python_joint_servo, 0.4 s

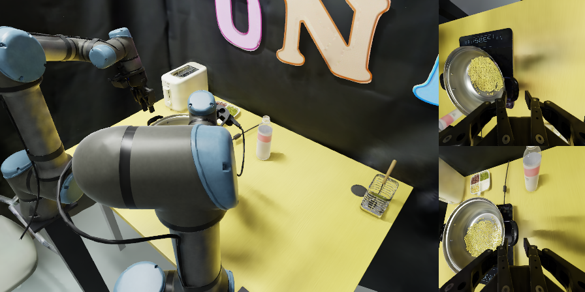R joints -48 -89 -127 -30 89 44, 476 -70 176, 34 25 -91, 0 -97 -26, 39. L joints -67 -93 -111 -71 75 203, 496 294 180, 0 -26 -96, 0 96 -26, 45. Camera -120 -666 912, 56 52 -65, 67 -75 -2
right.servo_j([-0.842, -1.545, -2.211, -0.529, 1.550, 0.761])
right.gripper.move(0.039)
left.servo_j([-1.174, -1.618, -1.939, -1.245, 1.303, 3.541])
left.gripper.move(0.045)

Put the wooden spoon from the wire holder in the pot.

right.servo_j([-0.845, -1.536, -2.203, -0.552, 1.557, 0.761])
right.gripper.move(0.040)
left.servo_j([-1.171, -1.611, -1.934, -1.251, 1.306, 3.543])
left.gripper.move(0.087)
